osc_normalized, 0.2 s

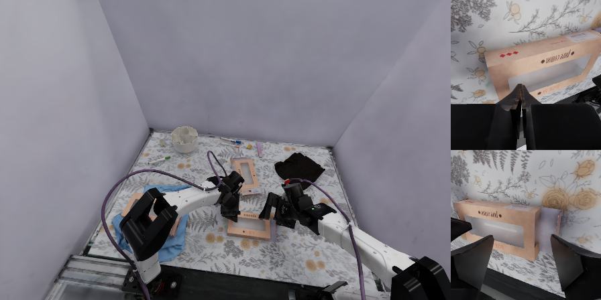R 257 -114 68, 38 37 -85, -4 -91 -41, 81. L 247 24 48, 9 -37 -92, -3 -93 37, 0. Camera -42 64 805, 66 4 -75, 10 -99 3

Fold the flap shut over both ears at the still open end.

[-0.022, -0.119, 0.038, -0.291, -0.005, -0.009, -0.54, 0.000, 0.000, 0.000, 0.008, 0.001, 0.000, 1.00]
